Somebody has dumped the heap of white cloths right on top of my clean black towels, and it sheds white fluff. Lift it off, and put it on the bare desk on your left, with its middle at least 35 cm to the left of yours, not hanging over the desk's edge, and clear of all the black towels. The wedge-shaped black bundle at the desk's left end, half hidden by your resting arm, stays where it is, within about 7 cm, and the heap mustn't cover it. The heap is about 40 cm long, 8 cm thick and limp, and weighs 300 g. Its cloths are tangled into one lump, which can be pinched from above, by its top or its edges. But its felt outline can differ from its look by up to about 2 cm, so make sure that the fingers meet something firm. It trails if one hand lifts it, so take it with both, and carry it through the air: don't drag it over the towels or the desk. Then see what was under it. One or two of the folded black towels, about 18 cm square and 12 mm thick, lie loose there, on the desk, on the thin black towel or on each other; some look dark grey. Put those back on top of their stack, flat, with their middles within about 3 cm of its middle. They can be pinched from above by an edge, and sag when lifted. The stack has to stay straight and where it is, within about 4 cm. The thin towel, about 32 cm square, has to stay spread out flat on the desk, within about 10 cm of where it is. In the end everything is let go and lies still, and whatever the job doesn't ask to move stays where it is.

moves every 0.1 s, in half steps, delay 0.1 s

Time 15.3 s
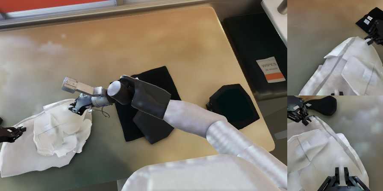C566 R425683313416555498508515599010e554641284 L383681292540578549589481458010e396589199

R503520513 L503522503496500501491
R503514513 L503518503
R502510509 L503514505
R502510509 L503512503498502499491
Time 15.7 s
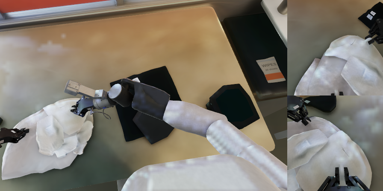C566 R425687314417555499508514599010e554641284 L383684292539579547589481459010e396592200

R500510506 L504514501
R500512506 L503512503498502499491
R502510507e500490508 L503510503
R502506507502500501530e502490509 L505504504500500500530
